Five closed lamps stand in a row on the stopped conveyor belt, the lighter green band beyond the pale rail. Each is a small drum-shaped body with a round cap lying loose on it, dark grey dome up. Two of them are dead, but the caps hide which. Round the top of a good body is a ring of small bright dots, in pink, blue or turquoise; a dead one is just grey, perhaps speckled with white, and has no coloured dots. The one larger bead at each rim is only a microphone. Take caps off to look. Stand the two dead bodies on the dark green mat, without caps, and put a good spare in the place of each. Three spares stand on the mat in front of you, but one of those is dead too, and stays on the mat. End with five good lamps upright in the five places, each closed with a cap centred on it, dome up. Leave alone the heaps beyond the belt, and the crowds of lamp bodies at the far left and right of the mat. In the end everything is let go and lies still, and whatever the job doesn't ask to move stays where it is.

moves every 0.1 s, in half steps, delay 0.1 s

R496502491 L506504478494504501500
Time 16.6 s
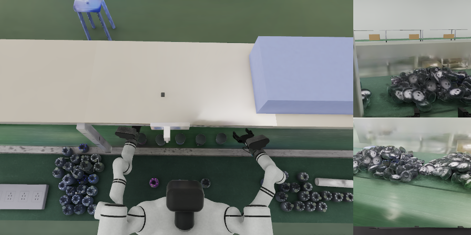C569 R590802347478559578597502525067e581762238 L456800377517527595598501482066e434761246

R489506480498498498500 L511508457490508502500
R477514460493494497500e508496459 L509516420481512506500
R470518445493492497500e508492445 L511524391473516508500
R472524428491492496500 L510526375470520513500
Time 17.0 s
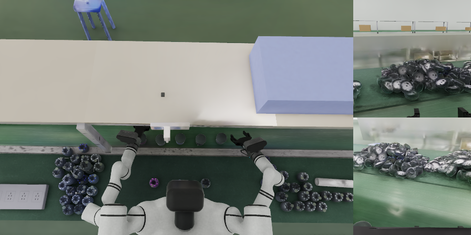C569 R586804342476561575596502529067e580762234 L462801364525536590596499474066e422755243

R468528421489492494500 L505530374470520515500
R466544430489492496500 L514534374470522515500
R473558440491492496500e503484446 L516540376471520517500
R483558461491494498500e522484460 L513556399475518516500
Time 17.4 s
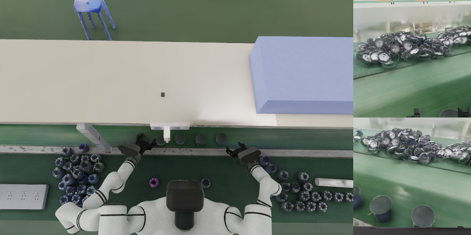C569 R579811328473567570594501535067e577760224 L467807338534557575591499459066e403741241

R501554475493496495500 L510568422476518513500
R505538493497496497500 L501560459484512510500
R497528497498498498500e530490496 L499544488491508506500
R498512502e527490494 L502522498495504503500
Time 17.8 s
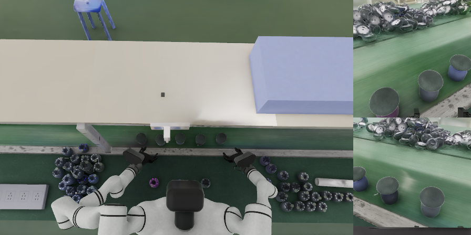C569 R578820324472570566592501538067e580759220 L469820324536570562586500449066e400736245

R508504498 L506504499
R506500499
hold
hold
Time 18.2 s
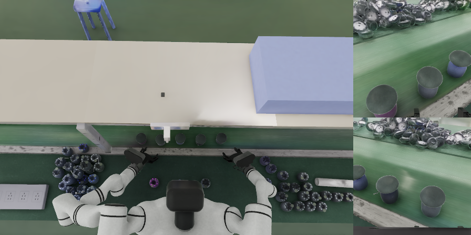C569 R578821324473570566592500538067e583758219 L470821324537571560586500448066e400736249

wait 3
R495498515 L509496514
R490494531 L517494529
R477492556e526504544 L532494552
R469496572e529506557 L543498564
R471504576 L549502567
